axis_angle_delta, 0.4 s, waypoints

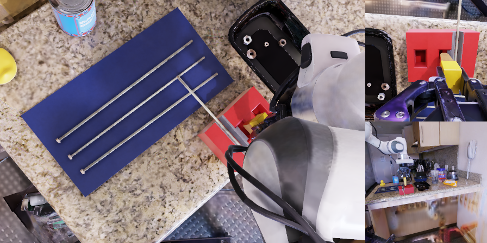R 509 -50 140, -2 1 -100, -67 75 2, 23. Camera 455 200 708, 10 -19 -98, -2 -98 19

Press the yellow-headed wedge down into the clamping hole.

position: 0.0 0.2 0.0; rotation: -0.19 -0.98 -0.03 0.9; gripper: 0.0
